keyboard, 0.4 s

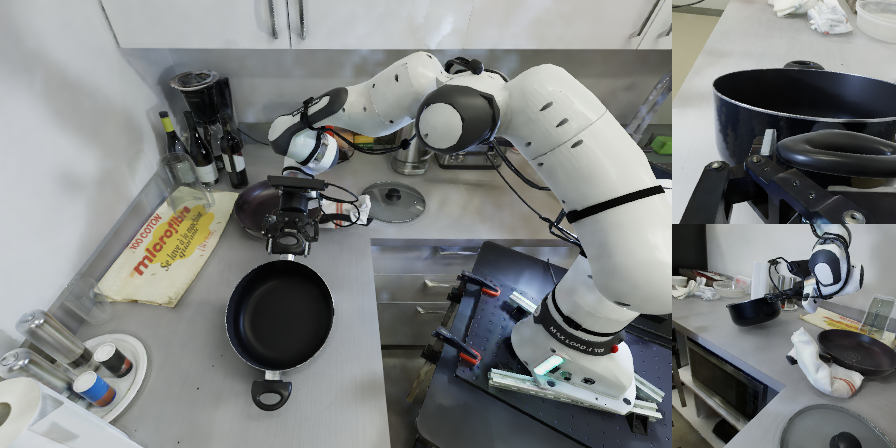R -119 582 515, -6 40 -92, -99 -10 2, 85. Camera 760, 0 68 73, 100 0 0

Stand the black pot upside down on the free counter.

> a2 r3 s39 k1 q7 j12 x40
